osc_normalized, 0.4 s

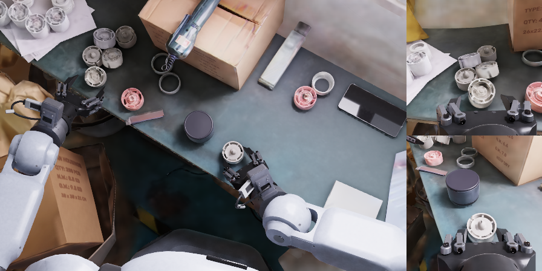R 369 18 41, 52 44 -73, 71 -70 8, 54. L 466 420 37, 79 -8 -61, -15 -99 -7, 75. Camera 110 34 1329, 22 5 -97, 24 -97 0

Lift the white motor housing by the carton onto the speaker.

[-0.011, -0.008, 0.029, -0.014, 0.010, -0.004, -0.64, 0.092, -0.007, -0.073, 0.002, 0.005, 0.003, 0.22]
